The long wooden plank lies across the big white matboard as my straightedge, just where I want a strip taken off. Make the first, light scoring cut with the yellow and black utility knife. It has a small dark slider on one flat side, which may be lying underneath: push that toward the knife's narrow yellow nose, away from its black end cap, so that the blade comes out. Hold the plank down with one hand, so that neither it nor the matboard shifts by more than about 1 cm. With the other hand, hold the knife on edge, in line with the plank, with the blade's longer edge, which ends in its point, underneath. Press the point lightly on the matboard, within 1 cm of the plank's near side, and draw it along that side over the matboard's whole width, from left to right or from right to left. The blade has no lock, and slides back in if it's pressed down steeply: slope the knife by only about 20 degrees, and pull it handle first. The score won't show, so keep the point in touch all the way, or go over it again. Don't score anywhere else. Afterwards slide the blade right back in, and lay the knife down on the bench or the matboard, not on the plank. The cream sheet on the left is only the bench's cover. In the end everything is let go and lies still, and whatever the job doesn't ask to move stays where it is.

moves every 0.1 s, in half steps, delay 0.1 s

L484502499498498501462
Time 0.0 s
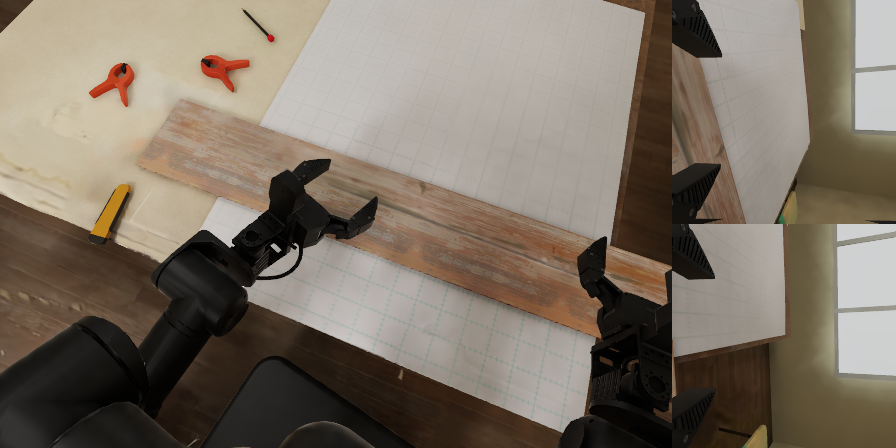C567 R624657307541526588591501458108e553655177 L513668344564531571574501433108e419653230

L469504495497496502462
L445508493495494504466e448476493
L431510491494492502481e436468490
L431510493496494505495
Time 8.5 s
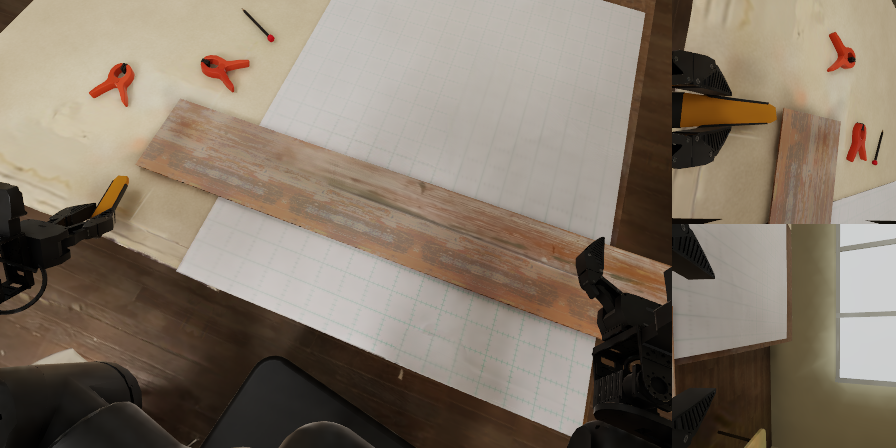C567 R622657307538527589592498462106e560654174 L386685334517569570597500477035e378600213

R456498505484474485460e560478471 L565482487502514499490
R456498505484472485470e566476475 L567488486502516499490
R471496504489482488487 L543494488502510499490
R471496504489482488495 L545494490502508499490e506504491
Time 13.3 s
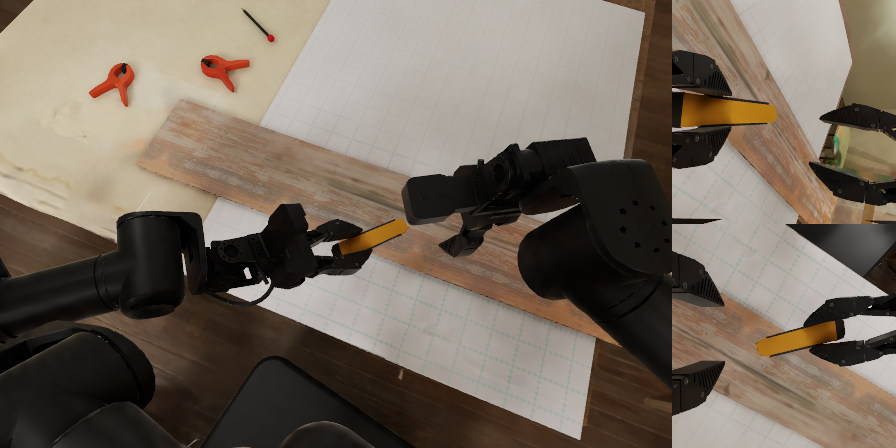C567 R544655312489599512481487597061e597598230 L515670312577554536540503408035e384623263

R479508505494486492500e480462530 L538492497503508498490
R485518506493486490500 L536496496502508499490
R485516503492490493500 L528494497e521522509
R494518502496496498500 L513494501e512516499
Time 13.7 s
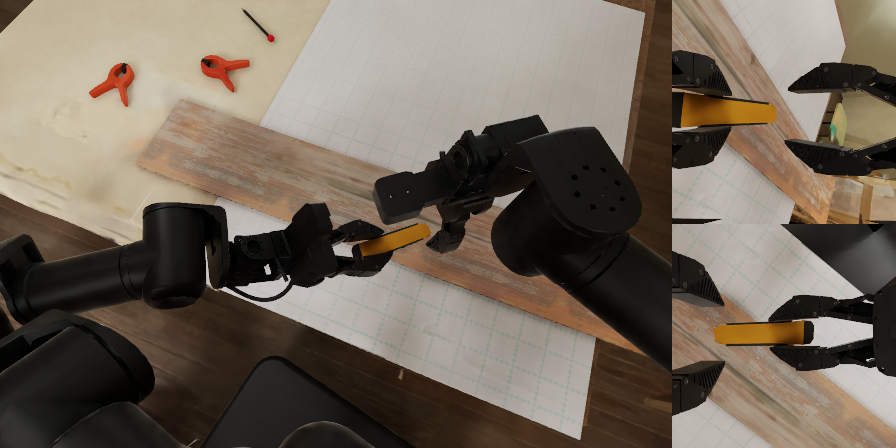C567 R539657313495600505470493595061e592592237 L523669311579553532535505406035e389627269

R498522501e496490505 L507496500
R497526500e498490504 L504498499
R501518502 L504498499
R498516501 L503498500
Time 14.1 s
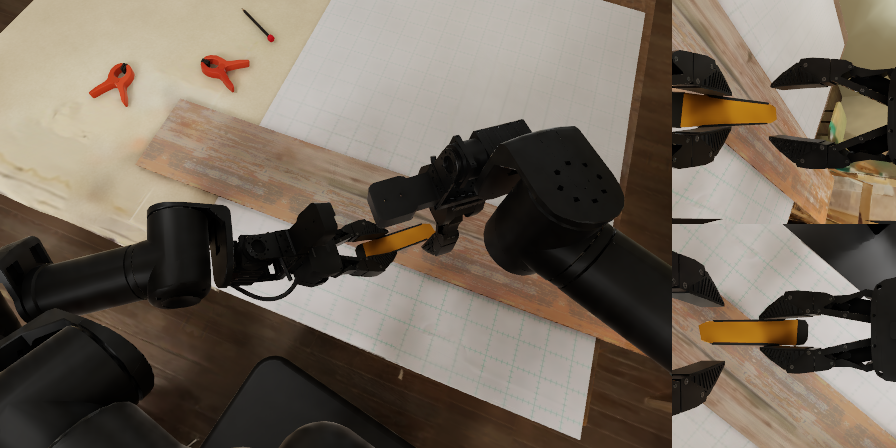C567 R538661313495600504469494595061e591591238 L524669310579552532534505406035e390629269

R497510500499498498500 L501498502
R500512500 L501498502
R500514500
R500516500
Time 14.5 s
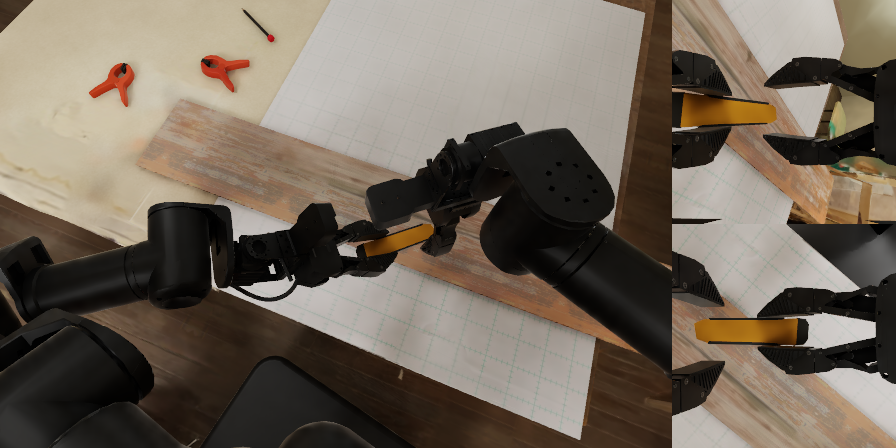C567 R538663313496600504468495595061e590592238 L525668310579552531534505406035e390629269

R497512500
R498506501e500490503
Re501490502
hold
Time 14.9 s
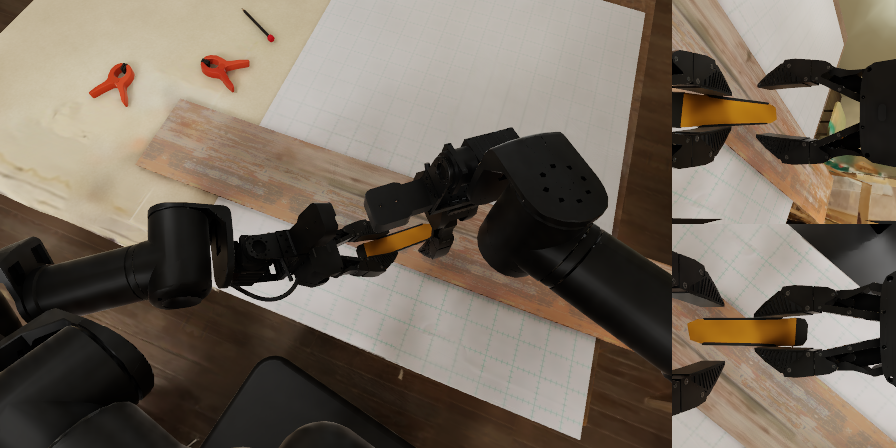C567 R537665313495600503468495595061e590592238 L525668310579552532534505406035e390629269

hold
hold
hold
hold
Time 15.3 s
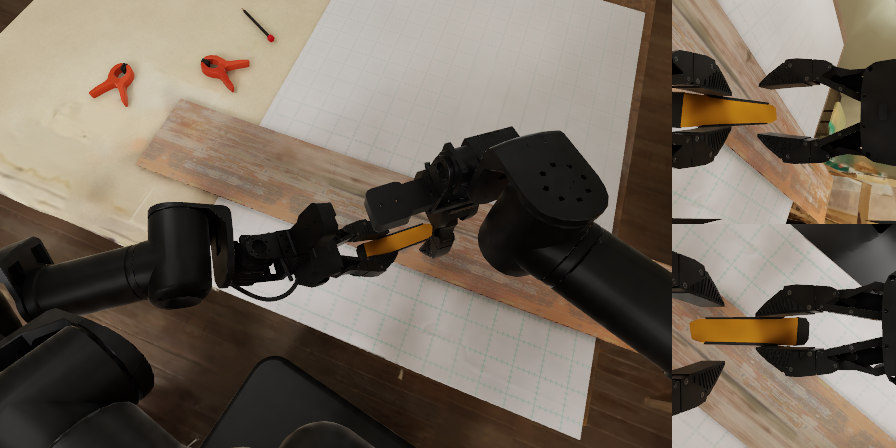C567 R538665313496600504468495595061e590591239 L525668310579552532534505406035e390629269

R499506498502500499479
R499512496500500497479
R498514494500500497484
R499510496500502497494
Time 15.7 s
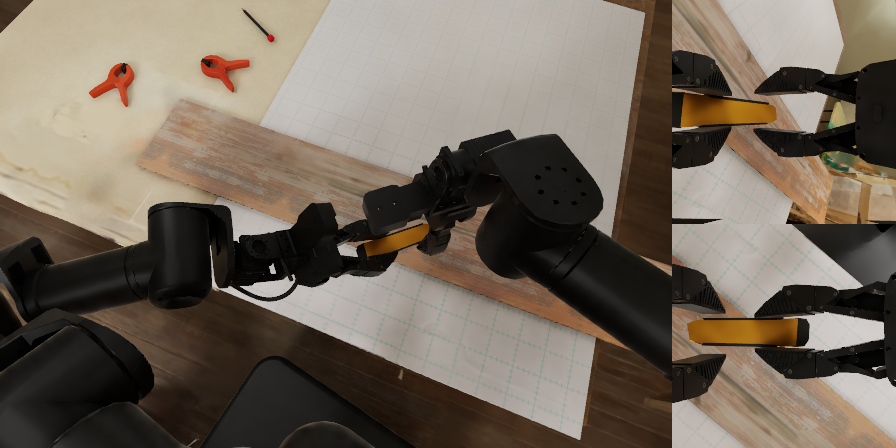C567 R538666313497600504468495595044e590592239 L525668310579552532534505406035e390629269

R499506498500500500460
R497502500500500500460
R500502500500500500469
R500502500500500500470
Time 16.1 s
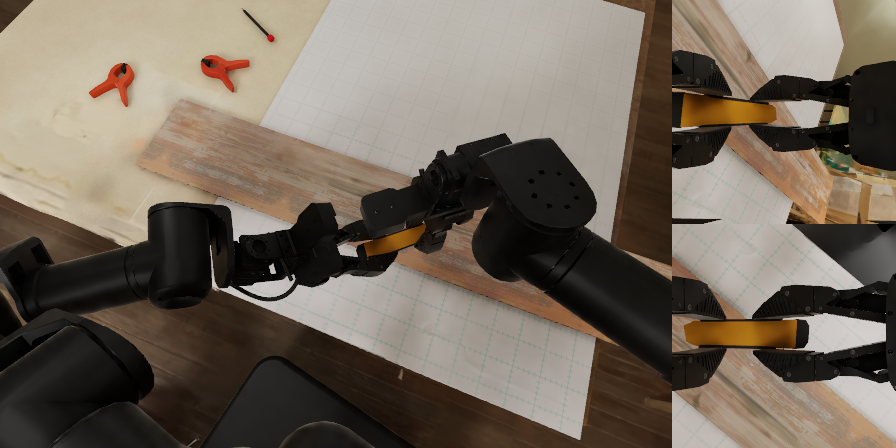C567 R537667313497600504468495595031e590592239 L525668310579552532534505406035e390629269

R500502500500500500470
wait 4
L500500500500500500530
L500498500500500500530
L500500500500500500527
R500496503 L499502498500500500512
R500496503
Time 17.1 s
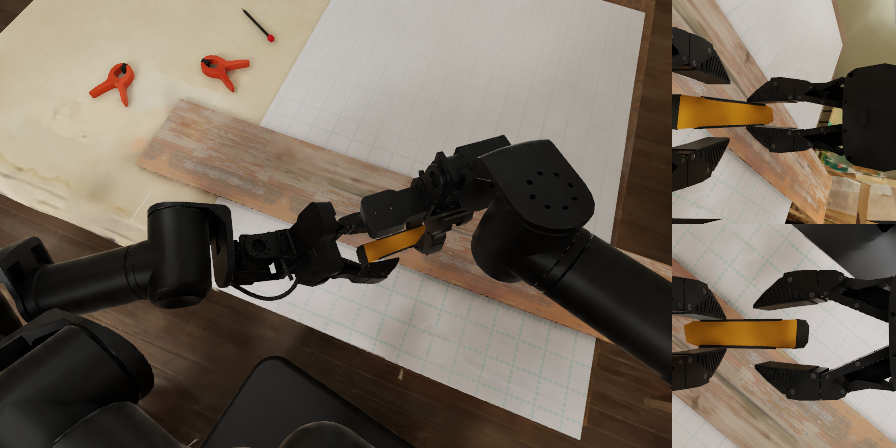C567 R538668312498600504468496595031e590592239 L525668311580552532535505406062e390629269

R498496501 L499504498
L499504498
L499504498
R500498500507498502490 L499504498495504496500
R500500500515496504490 L499506498489506491500
R503502498523494508490 L494508505479506485500
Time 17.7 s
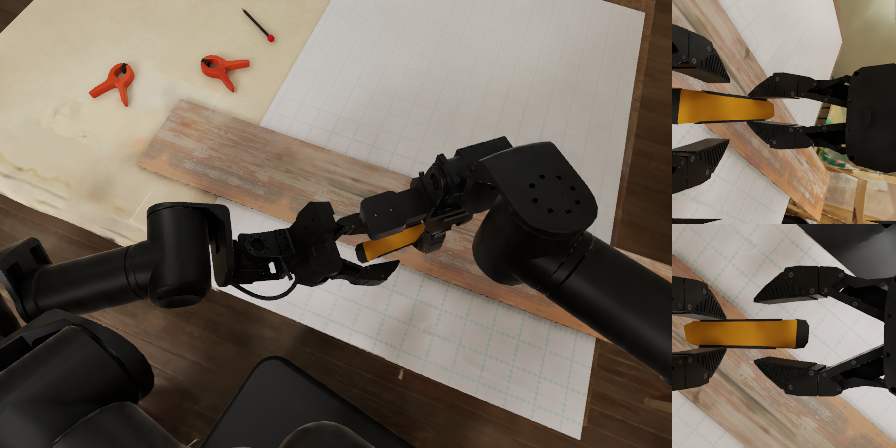C567 R537667313496600508467491594031e591592237 L525668310581551529533501405064e390629268

R501504494530492510490 L492510503471506481500
R502504493531492512490 L491514509471504481500
R501504492531492512490 L492514506471504481500
R501504492531492512490 L494512505470504480500
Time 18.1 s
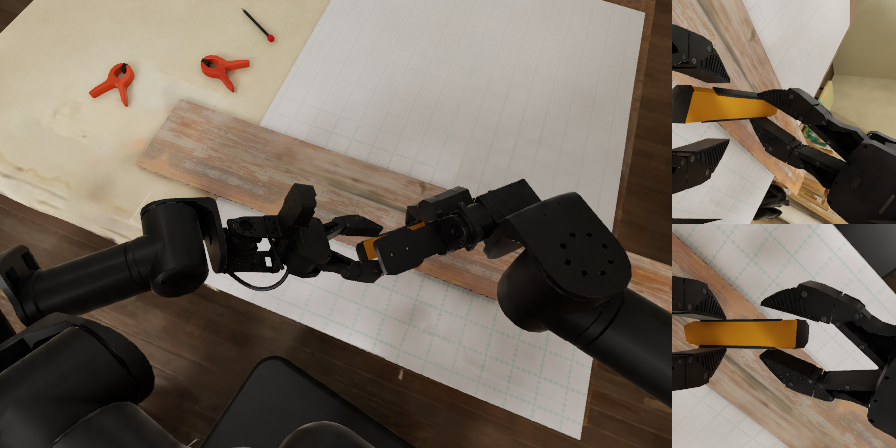C567 R537666314488595530464468587031e600596227 L524670309589543514526478406064e390630265

R500506490530492510490 L495510504470504480500
R500508490530492510490 L495510504472504478500
R500510490530490510490 L496508501472504478500
R503510490530492510490 L497510500469502481481
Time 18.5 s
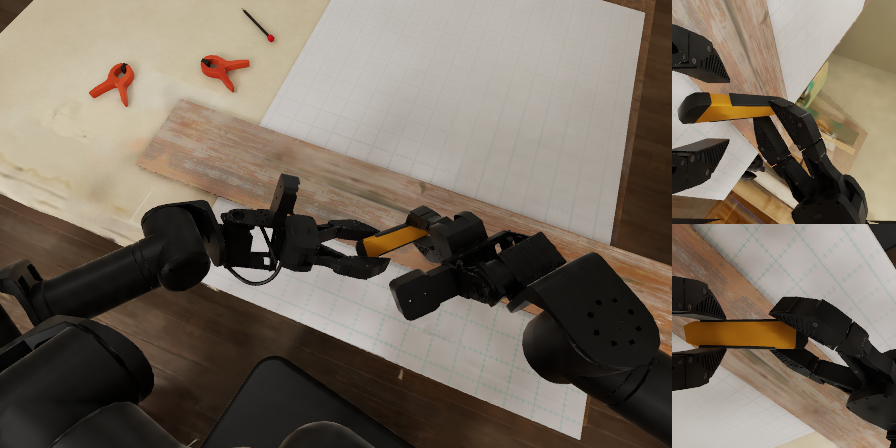C567 R537666314479583551462445574031e607601215 L523672309595530502517454413064e392634262

R503510490530492510490 L499508498469502481481
R502512489523494508490 L499506498477500485485
R505512489515496507490 L498506501485500489494
R500508493508498504490 L500500500492500493500
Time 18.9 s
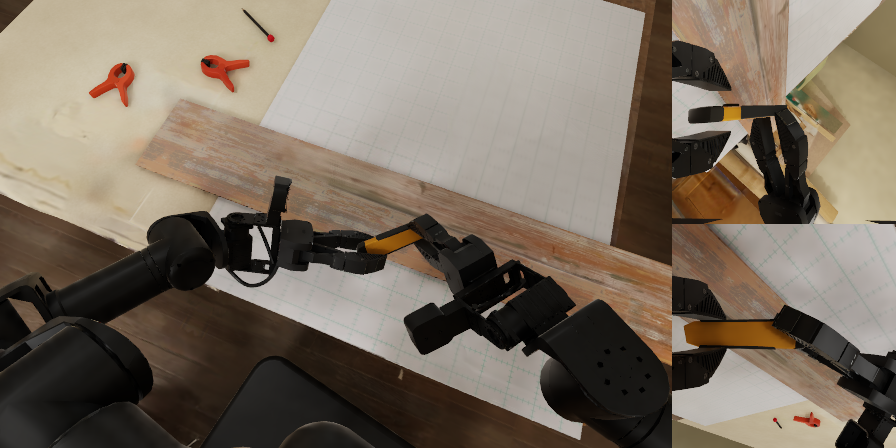C567 R537666314470569566462428559031e611604205 L523673308598518496509436423046e395637260

R502506496
R499504496
R500502497
hold
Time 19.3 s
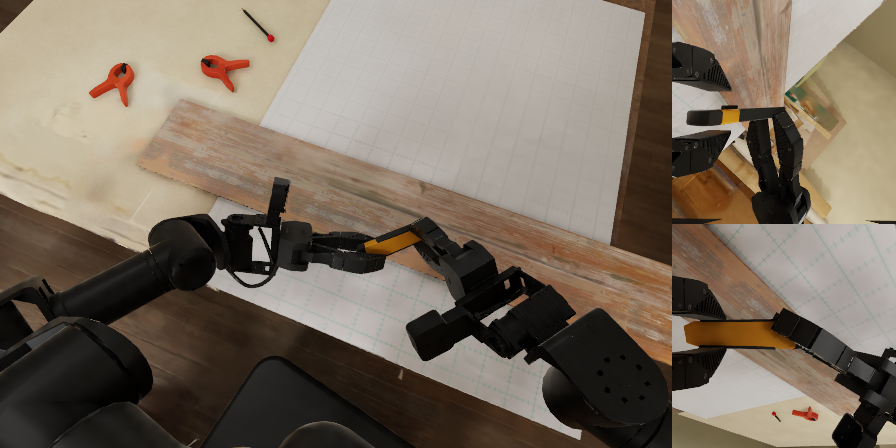C567 R537667313469568567463427557031e611605203 L523674308599516496508435425045e396638260

R500504497
hold
hold
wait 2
L500498500496494505485
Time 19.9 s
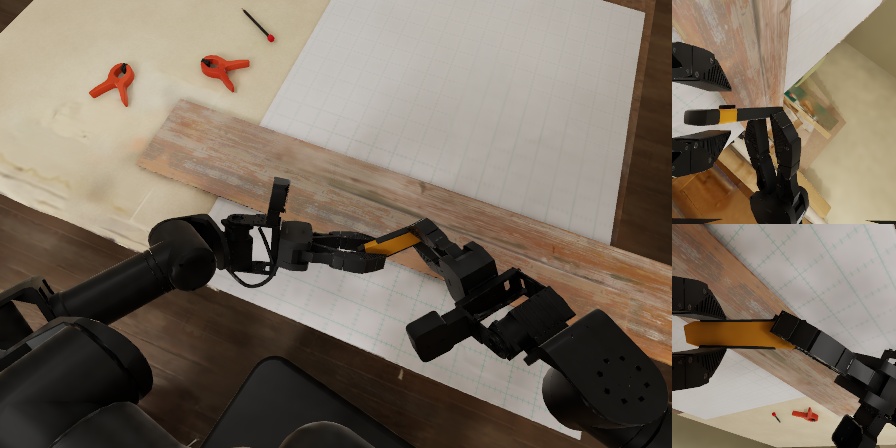C567 R537667313469568567463427557031e611605203 L523673308599516496508435425045e395638260

L502494499494490509485
L499496496496494505476
L498500497500500503482
L497504500500500503489
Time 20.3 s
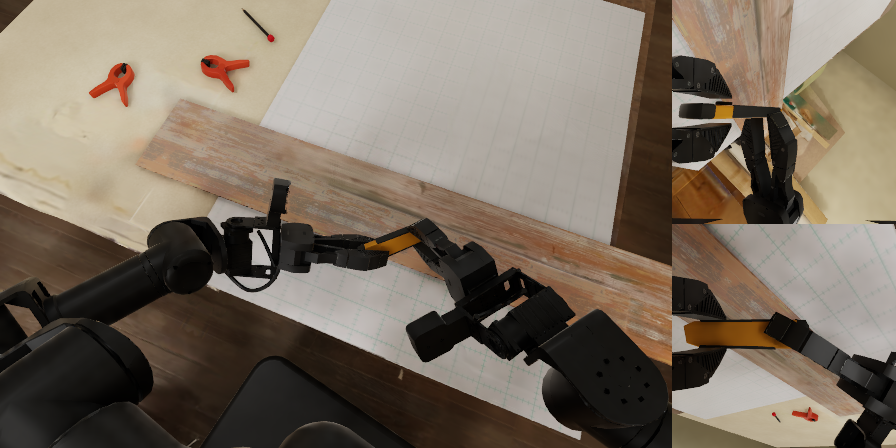C567 R537667313469568567463427557031e611605203 L523672307598519500513433427025e394637259

hold
hold
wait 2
L500498497
L502496496
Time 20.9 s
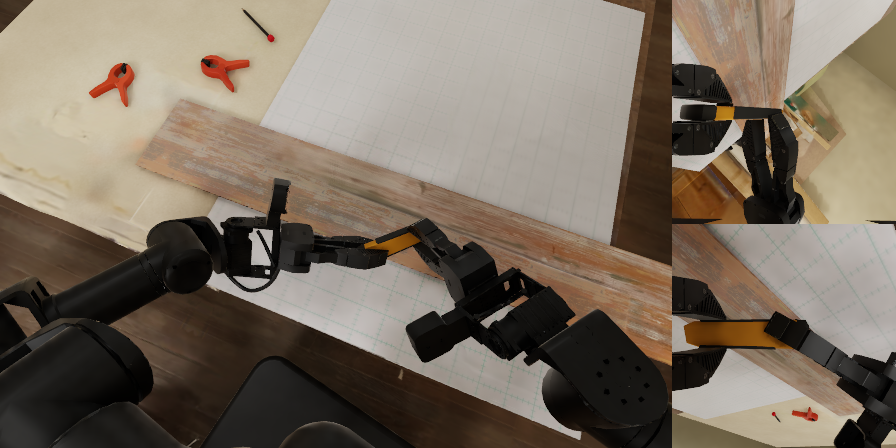C567 R537667313469568567463427557031e611605203 L523673308598520500514433427019e394637259

L514494502
L524492505
L533488508
L534488510
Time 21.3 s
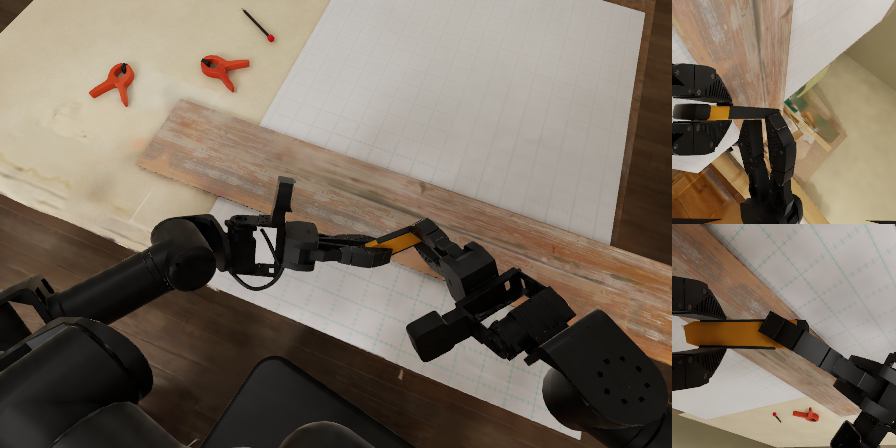C567 R537667313470568567463427557031e611605203 L526672308598521500515433427019e395638260

L522490506
L520492503
L522492506
L524492505
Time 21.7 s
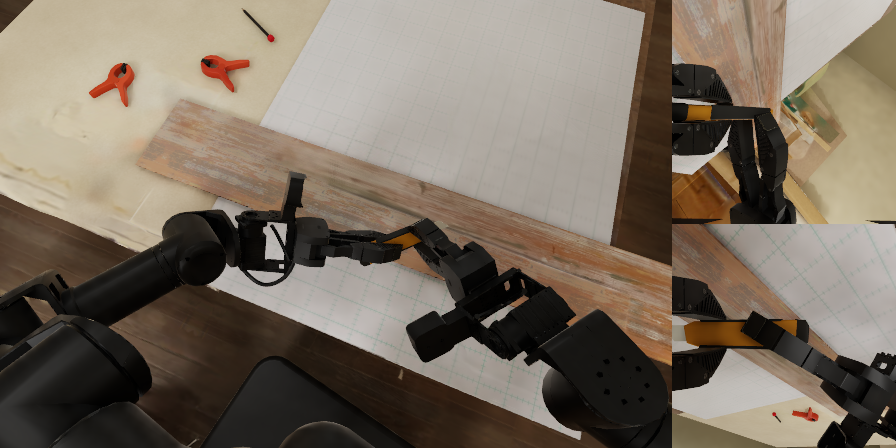C567 R537667313470568567463427557031e611605203 L530671310598521500515433427019e399640262

L514494502
L513494501
L517494503
L518492504
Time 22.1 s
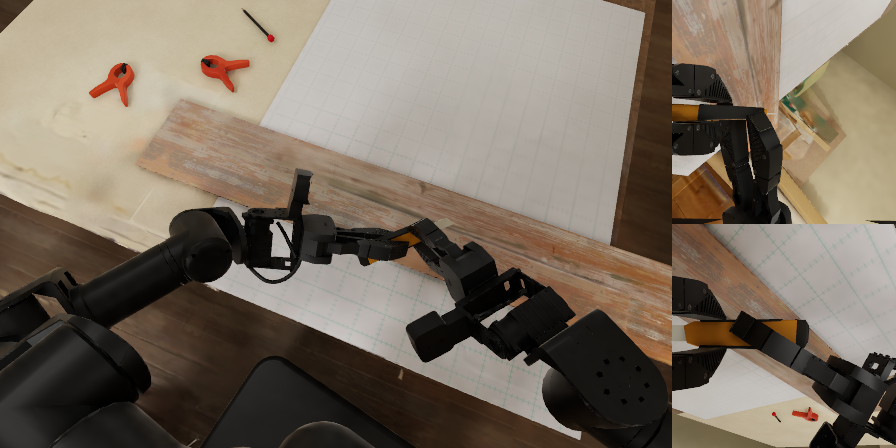C567 R537667313470568567463427557031e611605203 L532671311598521500515433427019e401642263

L517492503
L514494502
L510494500
R496498498 L507494500
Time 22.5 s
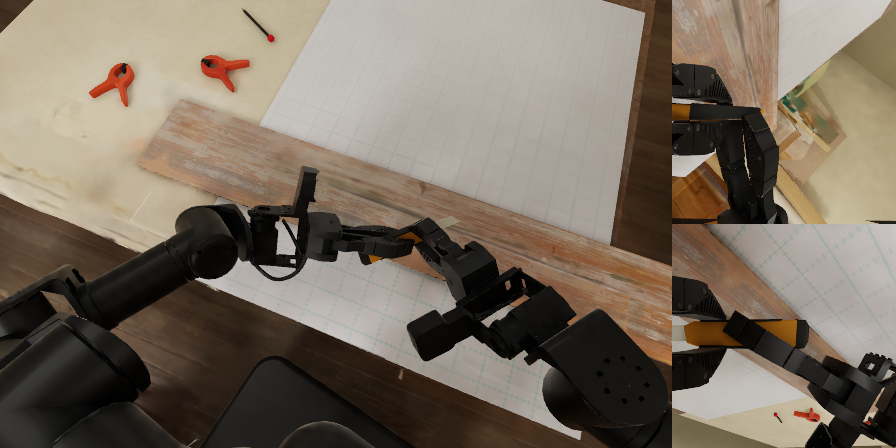C567 R538667314470568567463427557031e611605203 L534671312598522500515433427019e402642264

R496498498 L506492498
R496498498 L506492498
R495498496 L506494498
R494500499 L506494498
R494500499 L506494498
R493500498 L503494498
R493500498 L503494498
R494500499498498501520 L503494498500500497481
R494500499498498501520 L503494498500500497481
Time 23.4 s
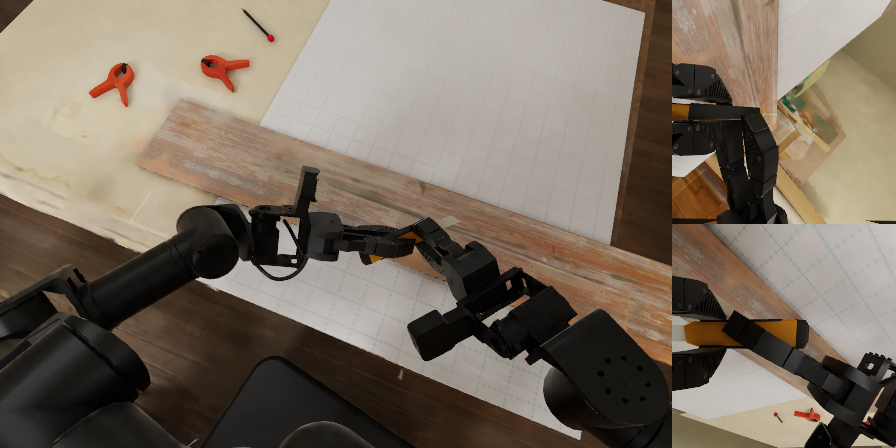C567 R538667314470568567463427557031e611605203 L535670312598521500515433427019e403643264

R496500498500498500518 L503496498499500498482
R506500501502502499508 L501500502500500500482
R507500502 L500502503500500500482
R506502501
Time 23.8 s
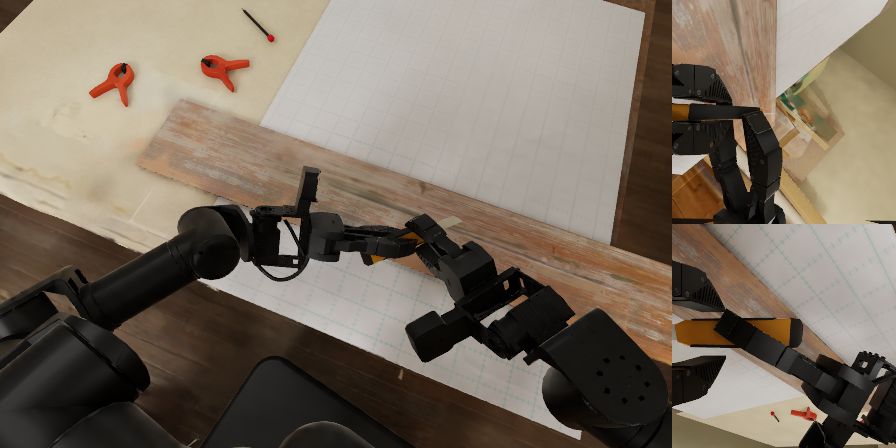C567 R537667313469568567463427557050e611605203 L535670311598520500514433427018e403643264

R506502501
hold
R504488492
R508474484
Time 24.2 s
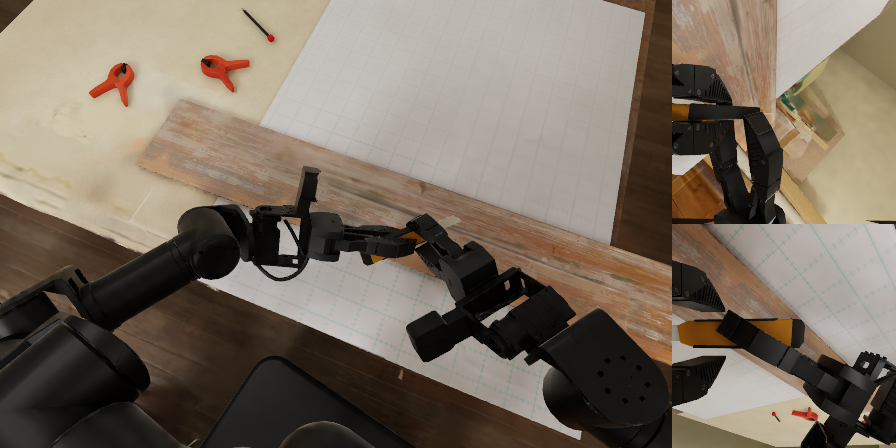C567 R537667313469568567463427557050e612604202 L535670312598520500514433427018e403643264

R515452477 L502500499
R522438472498502501500 L503500498501502502490
R520446476
R535454487496506505460 L512502493506504505490
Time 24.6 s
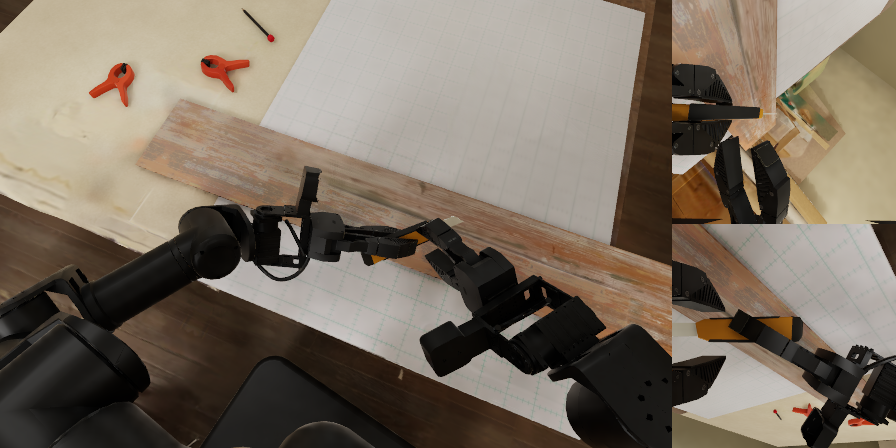C567 R540659308469568566464427558050e614601196 L536670311598520500513433427018e403643265

R552462490491514509460 L524506485510506507490
R569472507488520511460 L535504477513510508490
R571488515486522515477 L541506475514512509490
R557496518490518510491 L531500482510510507490
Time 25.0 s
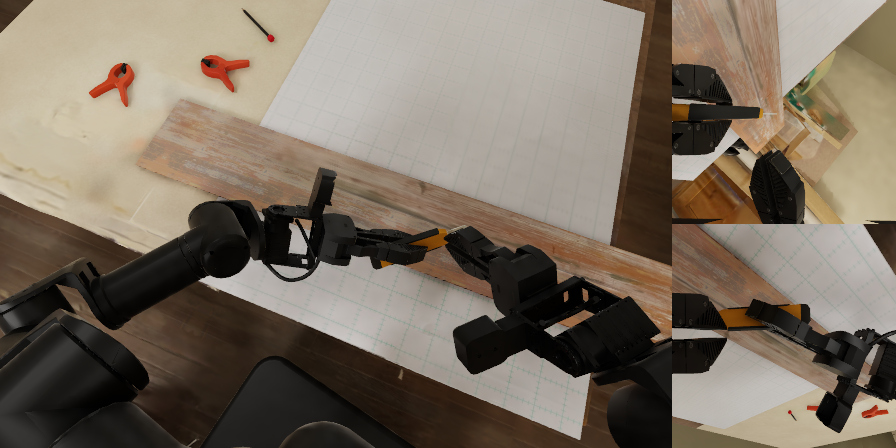C567 R550653306470571563476430567005e616597191 L541671308597526496513440421018e406644268

R556498516490516510500 L531500482510510507490
R563500516486520515500 L536506479515512511490
R559498516490518510500 L530502480511510509490
R556496516490518510500 L531500482510508507490
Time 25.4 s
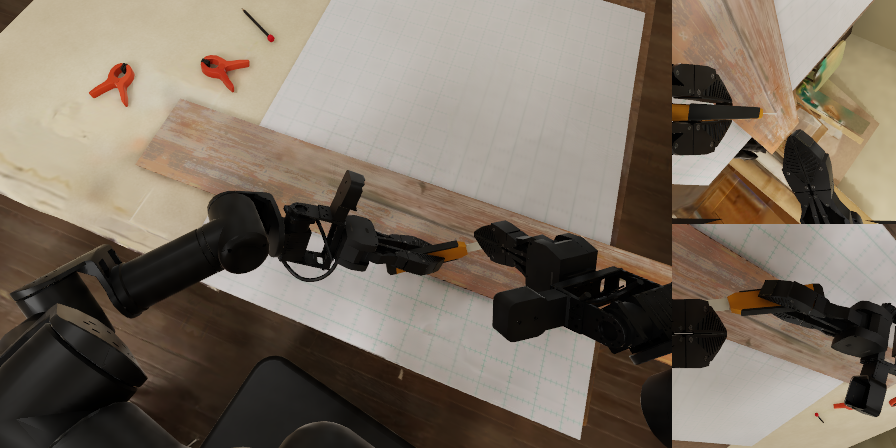C567 R562654309472574561492435576000e617596190 L547672304594532492511447416018e411645273

R562498517486520515500 L536506479514510509490
R555496517490516510500e498508504 L530500480510510507490
R553500516490516510500e498510507 L533500481511510509490
R559506516485522516500 L542506479515512511490
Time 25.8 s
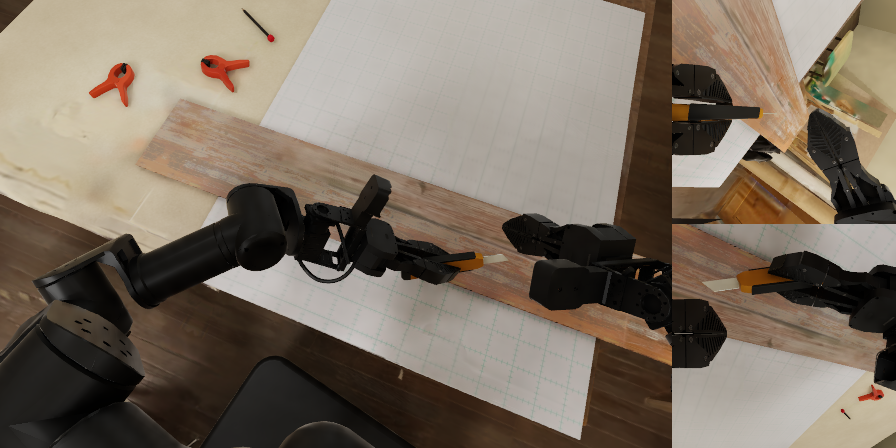C567 R573654311472577557506442581000e617596190 L554673301591539488508455411018e417645277

R549504514488518511500 L533500481512510506490
R544512510491514509500 L540502483514512509490
R549524506488518514500 L555510477520516517490
R538520505491512509500 L543496481514512509490
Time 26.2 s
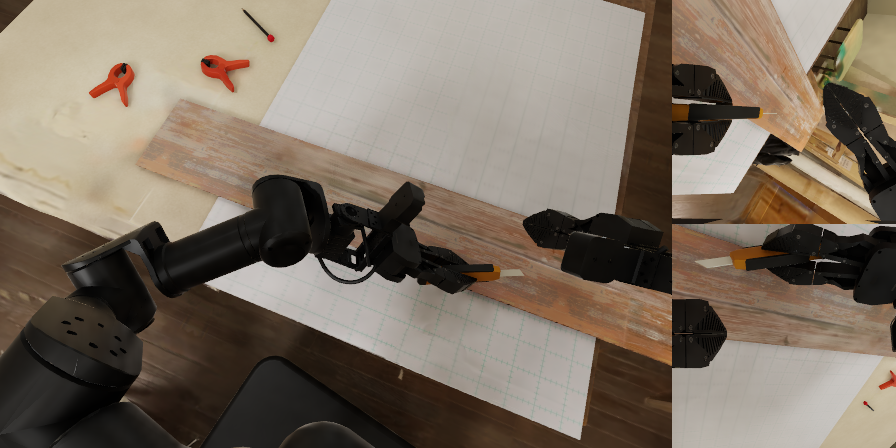C567 R583656313472580554522451584000e616597192 L562675296587548485503465406018e425645282

R530522500493510508500 L543496484514512509490
R534534500490514510500 L553510481521514515490
R533530498490512507500 L549498482516512508490
R530528500491512509500 L546502481515514511490
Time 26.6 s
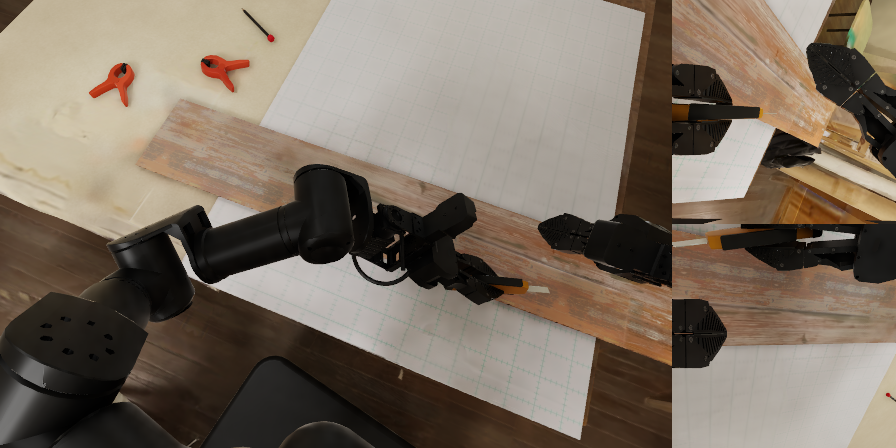C567 R591662313472581551533458585000e616598193 L572674292581556483496476403018e439644288

R537534500489514513500 L555510480522516516490
R532530499491512509500 L549496479515514511490
R532530499490512507500 L545500484515514511490
R537534500488514511500 L555508484522516516490
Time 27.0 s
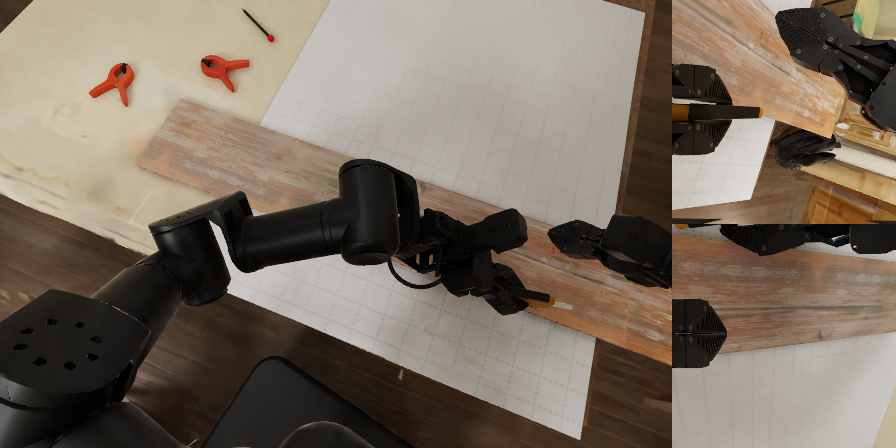C567 R597668313471583548543466584000e615600194 L582675288574565482488487402018e453640293

R532528499491512509500 L546500479515512511490
R532530499491512509500 L546502481517512513490
R536536501488514511500 L554512486522516516490
R533528501491512509500 L547498480517514510490
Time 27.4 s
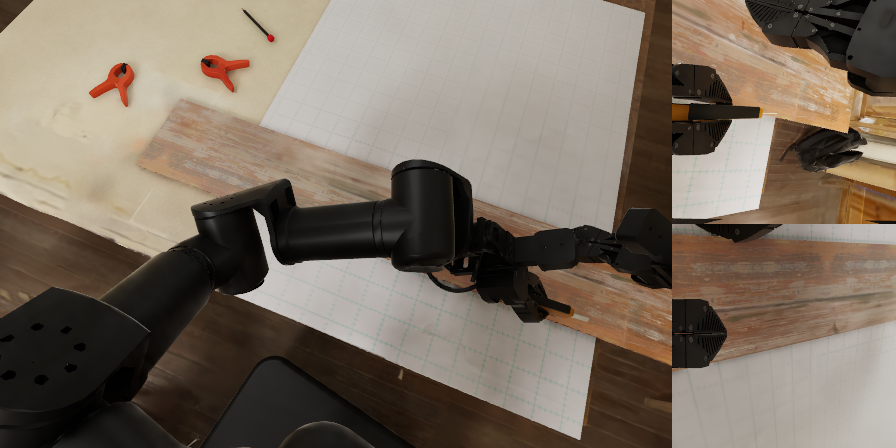C567 R605674313469584545553476581000e614602197 L592677284565574484479498402018e469633295

R526526501495510506500 L536506491515510511490
R524528500493510508500 L534514492514510512490
R524530500493510508500 L539506486514512509490
R514516502496506505500 L520506497509506506490
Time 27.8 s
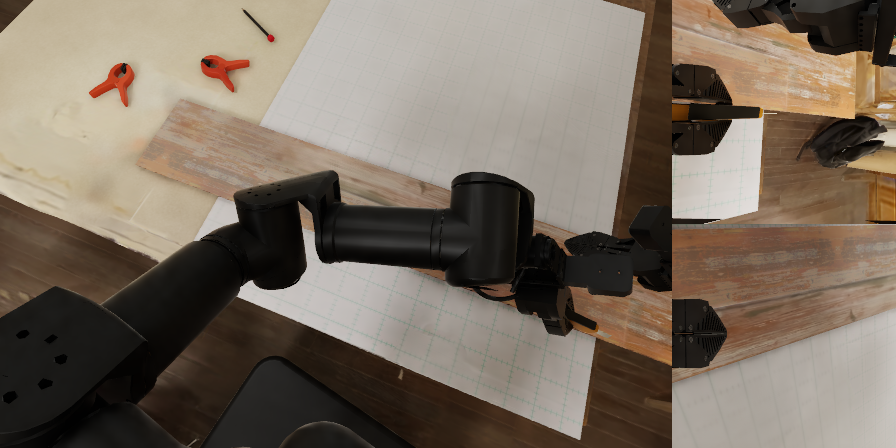C567 R611680312468585543560483578000e612604201 L601677280558580486470506405018e482625295

R506516501 L511512502505502504490
R504518502498502501500 L508518501505502504490e514480502
R503522500 L509516496e515480504
R503518500497502502500 L509512506506500501490
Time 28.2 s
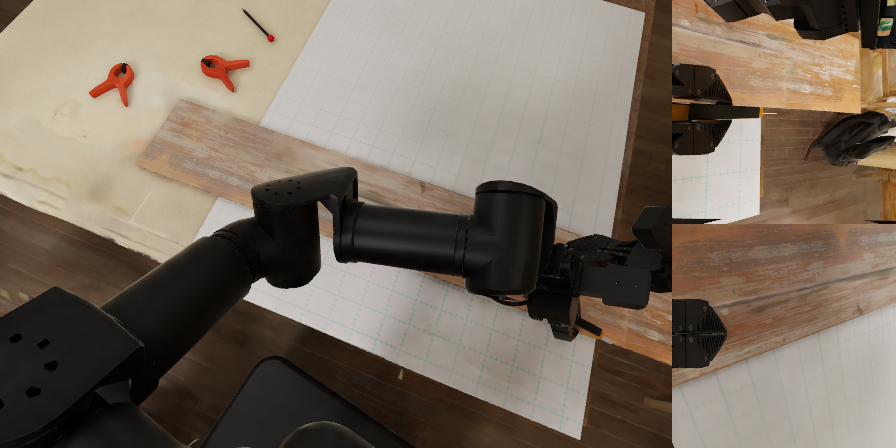C567 R613684313468585543563485576000e611605203 L603680279556582487467508406018e487621294

R503516500 L506512505504500502490
R500510500 L504508502
R497512500e494514502 L501508502
R497514500 L501512502
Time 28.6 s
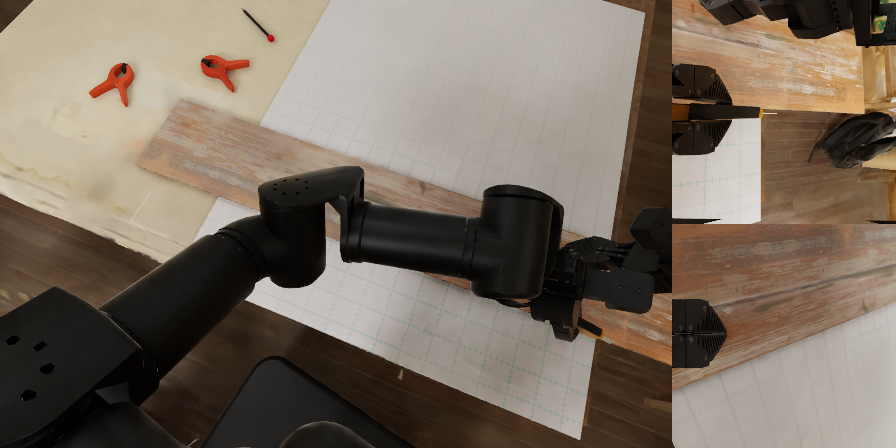C567 R614687313468585542564487576000e610607204 L605682279555583489466510406018e489620294

R496514501 L500514500e501494504
R498506501 L497512500e501494504
L498504511
L500500510
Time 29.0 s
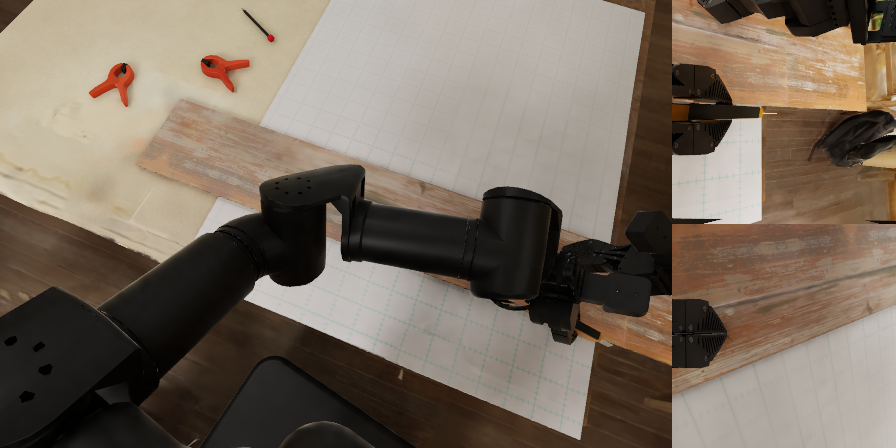C567 R613689312467585542564487576000e609609204 L605683278555583488466509406018e489619294

L499500506
L501502504
L501502504
hold
hold
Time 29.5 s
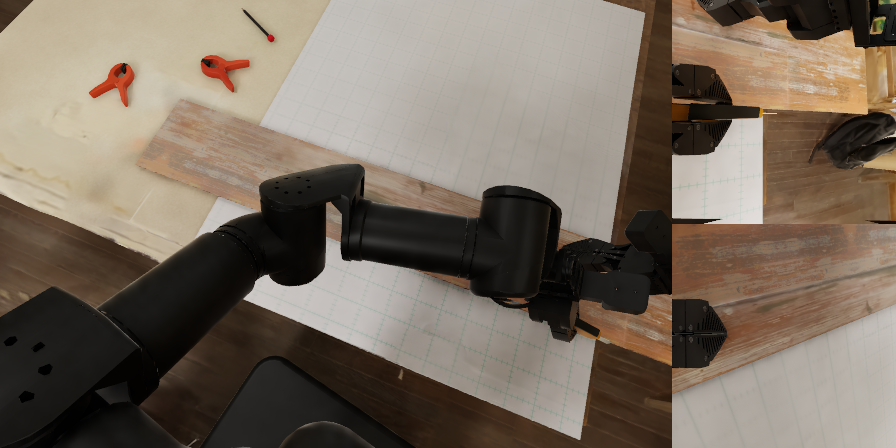C567 R613689313467585542563487576000e609609205 L605684279555583489466510406018e489619294

hold
R500504500 L497504502
R500508500 L495506504
R498516501 L491514504
R498518501 L490518503
R499514498 L491516501
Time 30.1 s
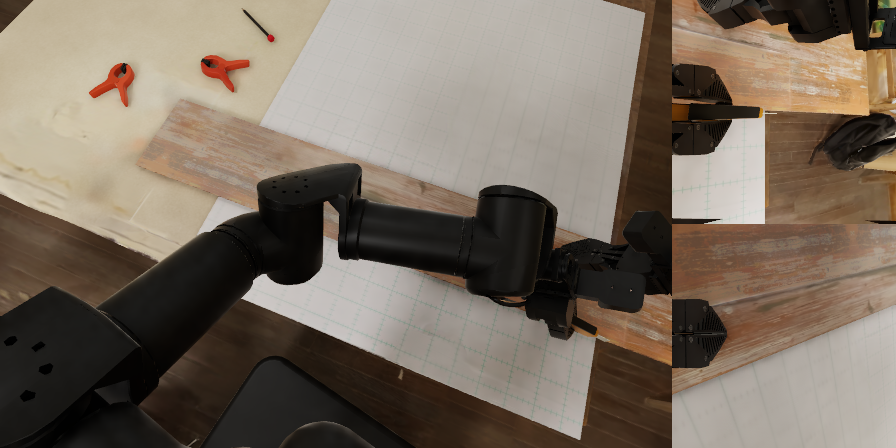C567 R613690313467585542563487576000e608609205 L604685280555583489466510406018e488620295

R500514497 L493514500
R499516498 L493514500
R499518498 L490516503e493496508
R499512498 L493510500e496492508
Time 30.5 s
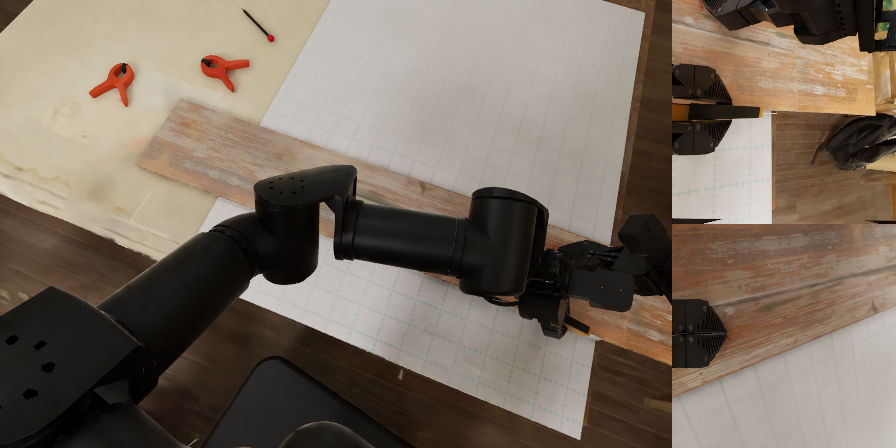C567 R613693313467585542563487576000e608610206 L602687280555583489466510406018e487621295

R500510500 L495508506
R500512500 L496508505
R500510497 L497508502
R499510496 L497506502
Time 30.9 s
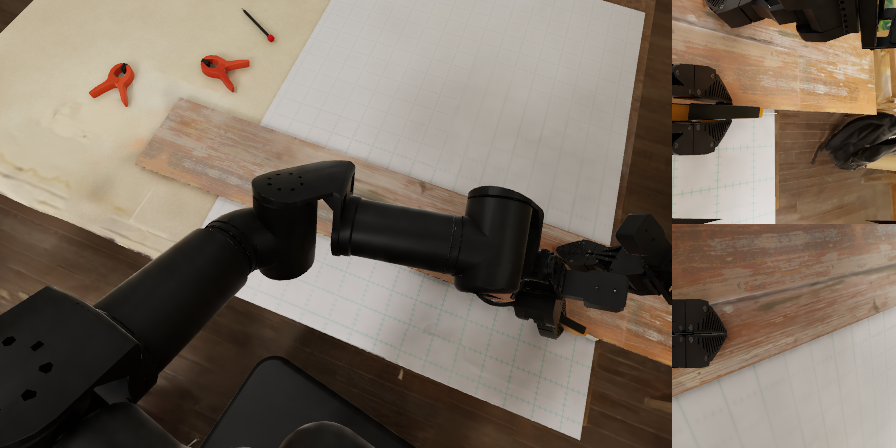C567 R613693314467584542563487576000e607611207 L602688281555583489466510406018e486620296

R498510494 L496506501
R498510494 L496506501
R500510493 L497506500
R500510493 L497506500
R500510493 L497506500
R500510493 L497504500
R500510493 L497504500
R500510493 L497504500
R500510493 L497504500
R500510493
R500510493
R500512493 L490502503
R500514493 L482502506501500502490
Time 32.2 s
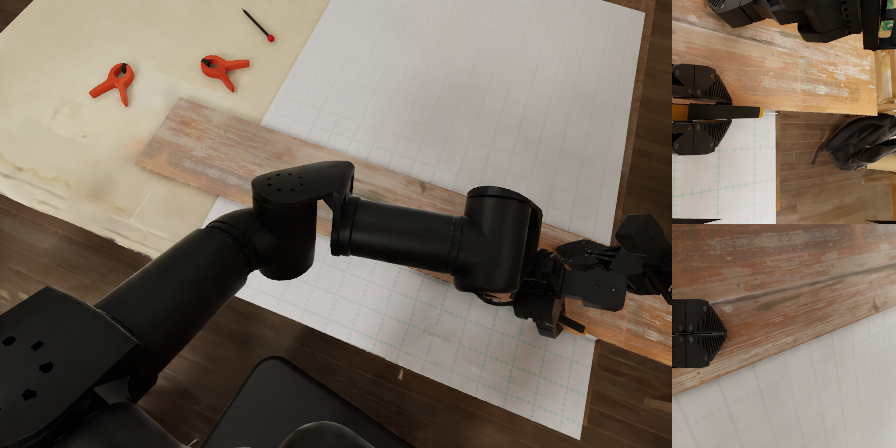C567 R613693314467584542563486576000e607611207 L602689281555583489466510406018e485620296

R500514493 L469500512501500504490
R500514493 L462498515502500506490
R500514493 L456496522
R500514493 L455492523502498503490
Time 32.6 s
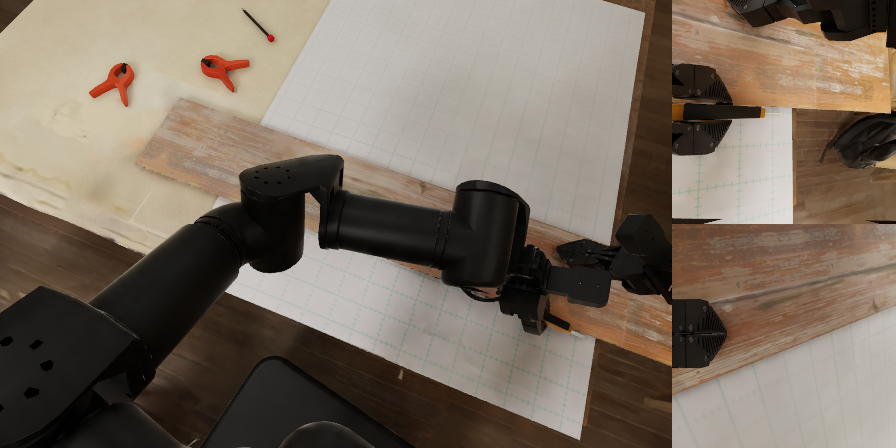C567 R613693314467584543563486576000e607611207 L594690283552585489466509406018e481620299

R499514491 L453492524502498503490
R499514491 L455490520502500503490
R499514491 L455492523502500503490
R499514491 L455490523502500503490
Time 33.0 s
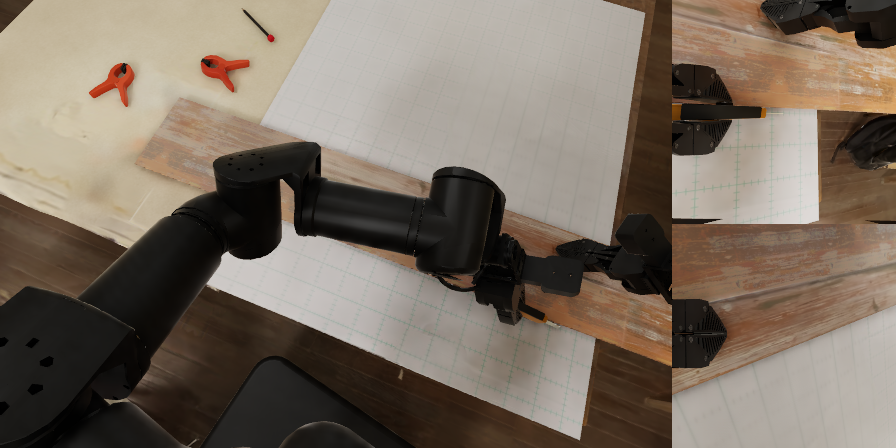C567 R613693314467584543563486576000e607611207 L584690287549587491466509406018e474620303

R499514491 L454490526502498503490
R499514491 L455488523502498503490
R499514491 L458488523504500502490
R499514491 L458488523504500502490
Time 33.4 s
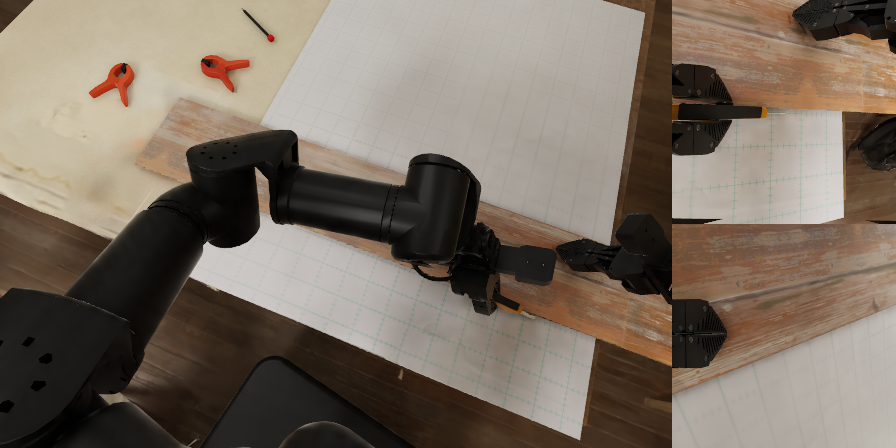C567 R613693314467584543563486576000e607611207 L573690292545589492467508406018e466619307

R499514491 L455490523502500503490
R499514491 L455490523502500503490
R499514491 L455490523502500503490
R499514491 L456490522502500503490
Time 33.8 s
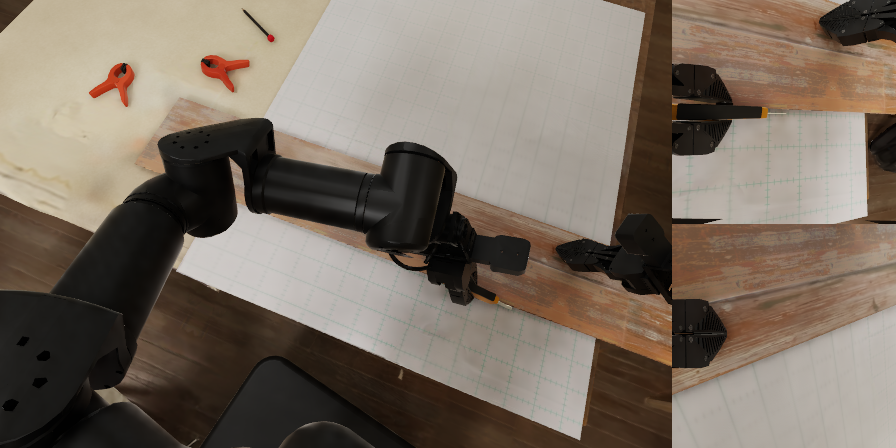C567 R613693314467584543563486576000e607611207 L563690296542591493467508406018e458617310

R499514491 L456490522504500505490
R499514491 L455490523
R499514491 L455490523504500502490
R499514491 L455490523502500503490
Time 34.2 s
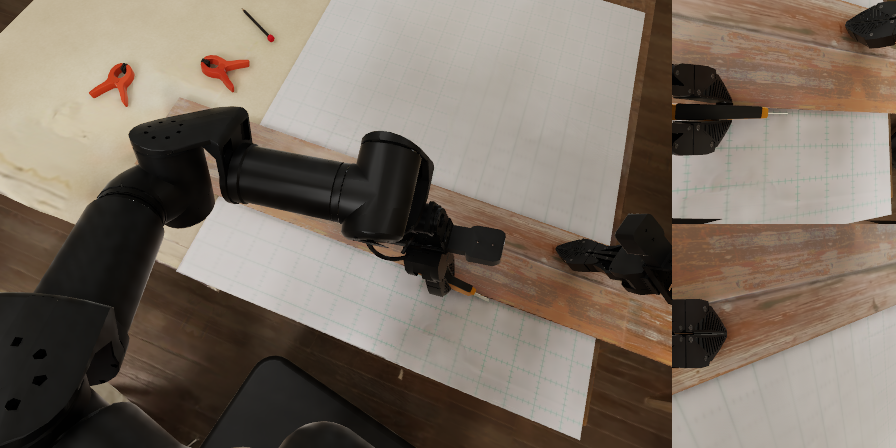C567 R613693314467584543563486576000e607611207 L552690300538592495467508406018e451615312

R499514491 L455490520502500503490
R499514491 L455490523505500504490
R499514491 L456492522504500505490
R499514491 L456492522
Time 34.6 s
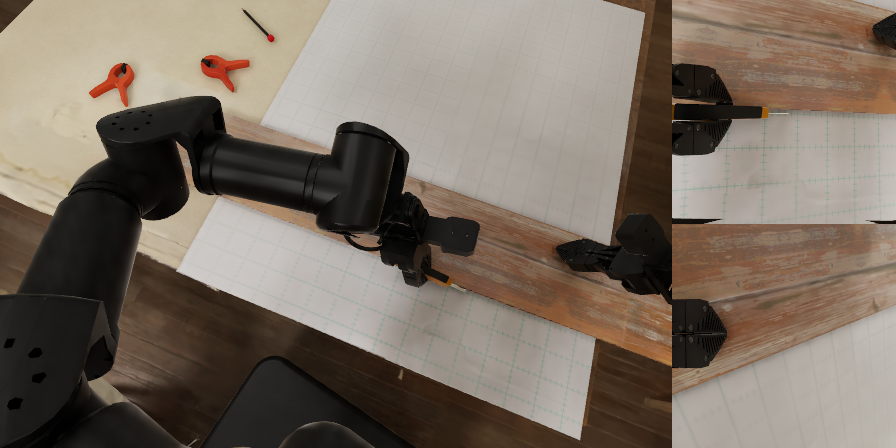C567 R613693314467584543563486576000e607611207 L542689304535594496467508406018e443612314

R499514491 L453492524502500503490
R499514491 L455492523504500505490e465470506
R499514491 L456490522
R499514491 L456490525504500502490
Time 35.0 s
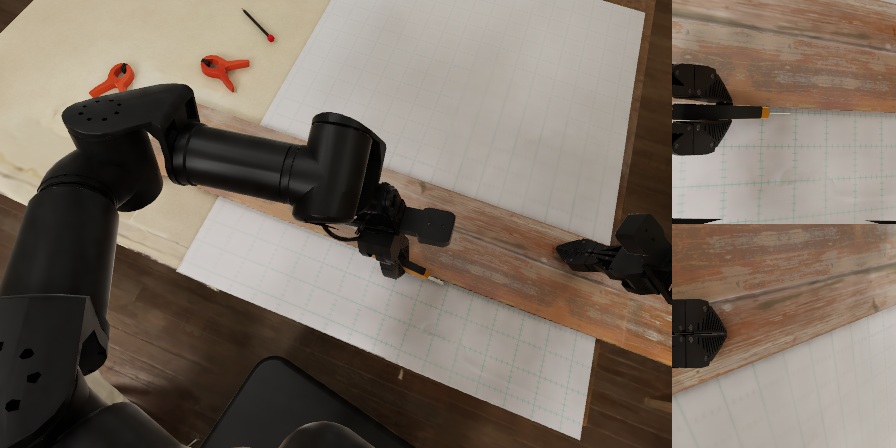C567 R613693314467584543563486576000e607611207 L531689308531595497467508406018e435608314

R499514491 L455492523505500504490
R499514491 L456492522504500505490
R499514491 L455492523
R499514491 L456492525504500502490
